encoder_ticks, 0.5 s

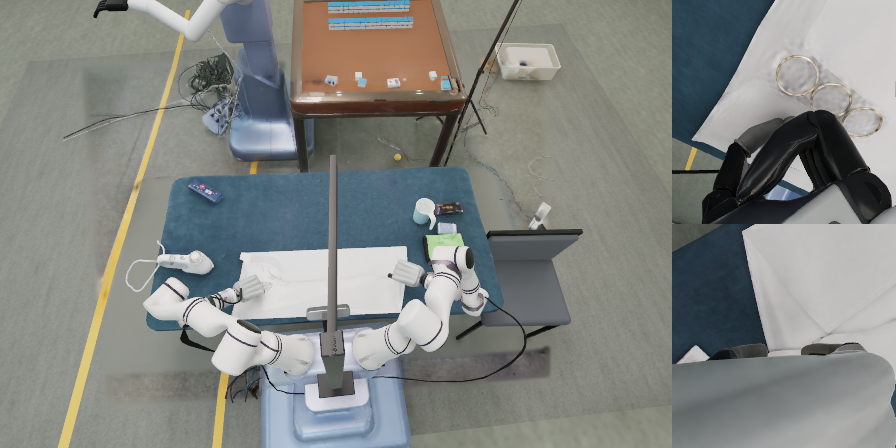R joints 53 -84 -61 -81 -79 101 -27, 272 -274 57, -1 7 -100, 43 90 6, 33, tips -17 94 121, -32 123 144, -28 70 86, -43 79 73, -62 80 69. L joints -38 -76 23 -72 109 65 22, 263 308 4, -21 3 -98, 47 -87 -13, 0, tips 13 99 104, 41 101 135, 33 78 77, 44 84 63, 57 82 49. Camera -166 0 1375, 47 -3 -88, -7 -100 -1
2646,1088,1357,1126,1152,3203,1737,33,-17,94,121,-32,123,144,-28,70,86,-43,79,73,-62,80,69,1619,1183,2306,1227,3289,2783,2303,0,13,99,104,41,101,135,33,78,77,44,84,63,57,82,49

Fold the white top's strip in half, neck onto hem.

2608,1056,1332,1267,1118,3196,1766,40,-17,94,121,-31,122,144,-28,70,86,-43,79,73,-62,80,69,1619,1183,2306,1227,3289,2783,2303,0,13,99,105,41,101,134,33,78,77,44,84,63,57,82,49
